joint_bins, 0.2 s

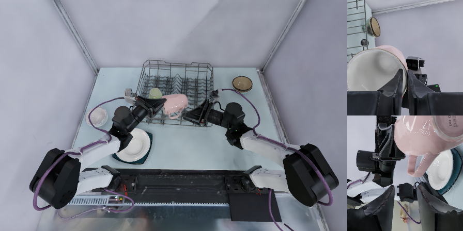R joints 29 73 29 41 -36 73, 245 -24 239, 42 91 -4, 22 -15 -96, 30. L joints -27 70 25 47 11 -82, 310 76 257, 79 -61 4, -12 -9 99, 4. Camera -119 12 855, 51 2 -86, 1 -100 -2

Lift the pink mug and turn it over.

131 129 127 132 130 129 93 125 128 124 130 126 128 0
